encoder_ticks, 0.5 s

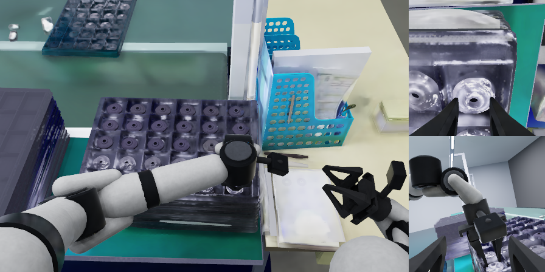R joints -9 63 -40 -81 95 -36 -94, 404 -244 273, 27 87 41, 96 -19 -22, 54. L joints -39 6 -65 -91 -45 66 -79, 453 -60 174, 8 -3 -100, -100 3 -9, 27. Camera -46 -13 949, 63 3 -77, 4 -100 -1
1945,2765,1592,1124,3129,1643,980,54,1599,2121,1310,1014,1541,2797,1145,27

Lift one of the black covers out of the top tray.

1945,2765,1592,1124,3129,1643,980,55,1607,2118,1310,1024,1542,2783,1156,27
